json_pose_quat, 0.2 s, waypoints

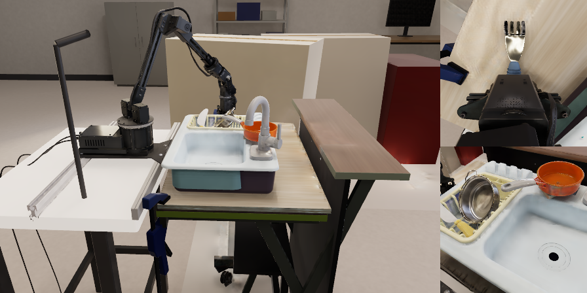R 248 235 30, 0 0 -100, 52 -85 0, 22. Camera 261 -900 421, -2 92 -39, 100 2 -1
{"arm": {"position": [0.248, 0.235, 0.030], "rotation": [0.001, -0.963, -0.270, -0.001], "gripper": 0.022}}

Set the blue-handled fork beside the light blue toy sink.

{"arm": {"position": [0.245, 0.235, 0.018], "rotation": [-0.002, -0.962, -0.272, 0.014], "gripper": 0.000}}
